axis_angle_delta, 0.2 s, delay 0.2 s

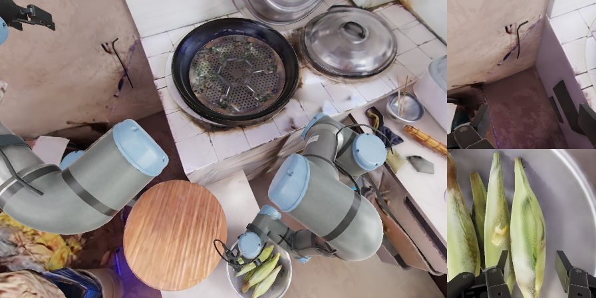R -303 -91 112, -14 -9 -99, 85 50 -17, 50. L 373 525 748, 50 0 -87, -3 -100 -2, 88. Camera -230 20 1221, 36 -2 -93, -7 -100 0

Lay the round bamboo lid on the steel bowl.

right position: -0.4 0.2 0.6; rotation: -0.33 -0.82 -0.47 1.0; gripper: 5.0
